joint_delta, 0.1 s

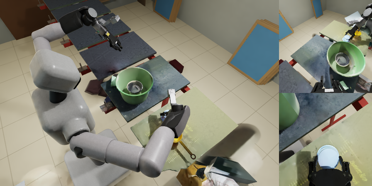R joints 112 52 -130 -85 73 36 35, 512 -224 51, 24 35 -91, 82 -57 -1, 69. L joints -139 77 120 -99 -66 52 -53, 459 269 283, 43 -53 -73, -78 -63 0, 23. Camera 64 -540 992, 33 49 -81, 83 -56 1

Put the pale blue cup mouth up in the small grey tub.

R500500500500500500500499 L500500500500500500500501
